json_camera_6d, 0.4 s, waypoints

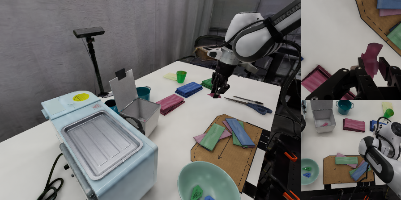R 313 -28 718, -7 80 60, 1 60 -80, 31. Camera 523, 0 -84 -55
{"arm": {"position": [0.313, -0.028, 0.718], "rotation": [0.998, 0.051, 0.049, 0.009, 0.598, -0.801], "gripper": 0.031}}

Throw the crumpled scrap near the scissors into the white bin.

{"arm": {"position": [0.177, -0.043, 0.660], "rotation": [0.995, 0.085, 0.042, -0.019, 0.607, -0.794], "gripper": 0.000}}
